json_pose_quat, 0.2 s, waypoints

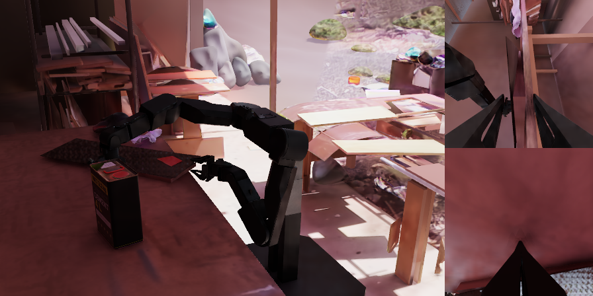R 736 -122 19, -2 1 -100, 40 -92 -1, 0. L 386 -153 10, 66 -75 1, 1 0 -100, 50. Base. Camera 1007 1718 808, -35 -87 -34, -93 38 0
{"right": {"position": [0.736, -0.122, 0.019], "rotation": [0.005, -0.979, -0.205, 0.009], "gripper": 0.000}, "left": {"position": [0.386, -0.153, 0.010], "rotation": [0.249, -0.246, 0.660, -0.664], "gripper": 0.050}, "base": [0.000, 0.000, 0.000]}

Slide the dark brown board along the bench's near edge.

{"right": {"position": [0.745, -0.122, 0.017], "rotation": [0.006, -0.980, -0.198, 0.007]}, "left": {"position": [0.387, -0.156, 0.010], "rotation": [0.250, -0.247, 0.659, -0.665], "gripper": 0.049}, "base": [0.000, 0.000, 0.001]}
